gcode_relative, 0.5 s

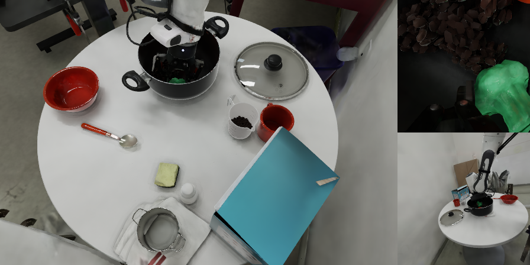R 637 5 49, 4 -27 -96, 64 74 -18, 52. Camera 1065 -239 674, -36 28 -89, 61 79 0

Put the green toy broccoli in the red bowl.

G91 G1 X-3.7 Y10.9 Z96.9 A1.6 B0.1 C-0.1 S12.5
